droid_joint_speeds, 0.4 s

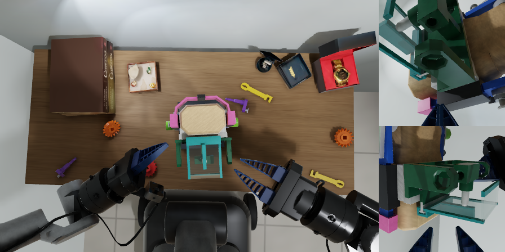R joints 33 -43 -2 -136 -123 43 -4, 241 -88 306, 48 87 -7, -88 48 -8, 21. L joints -17 69 -74 -113 -135 57 42, 281 86 278, 54 -80 26, 54 9 -84, 0. Camera 292 5 858, 6 4 -100, 1 -100 -4

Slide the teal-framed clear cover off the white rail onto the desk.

[-0.05, 0.19, -0.04, 0.04, 0.11, 0.17, -0.60, 0.79, 0.00, 0.00, 0.00, 0.00, 0.00, 0.00, 0.00, 1.00]
